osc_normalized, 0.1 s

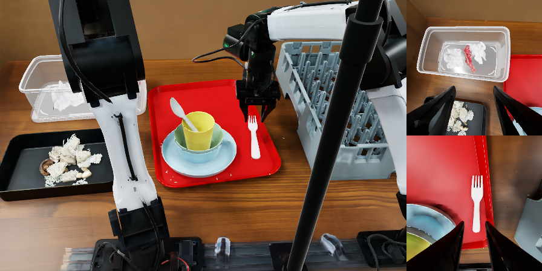R 350 6 71, -1 0 -100, -9 -100 0, 38. L 432 389 198, 54 18 -82, 16 -98 -10, 65. Camera -335 164 626, 75 -3 -67, -4 -100 0

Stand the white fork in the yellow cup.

[-0.001, -0.010, -0.032, 0.000, 0.000, 0.000, 0.19, 0.000, 0.000, 0.000, 0.000, 0.000, 0.000, -0.39]
